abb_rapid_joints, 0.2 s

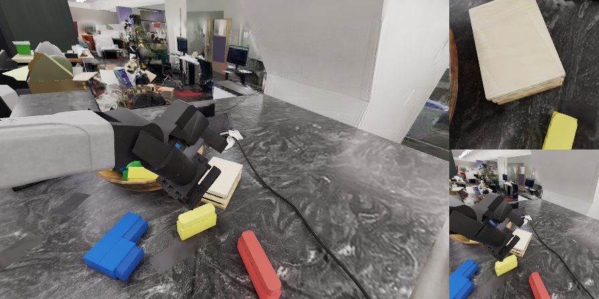R joints -8 133 123 -42 -8 3, 564 -56 99, 62 6 -78, -10 -98 -15, 60. Camera 311 -283 444, 75 40 -52, 51 -85 8
MoveAbsJ [-8.4,133.5,123.0,-41.9,-8.5,3.3], vmax, fine, tool0;
g_MoveTo 59.8;

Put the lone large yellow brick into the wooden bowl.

MoveAbsJ [-6.5,127.6,116.8,-40.8,4.0,11.6], vmax, fine, tool0;
g_MoveTo 72.4;
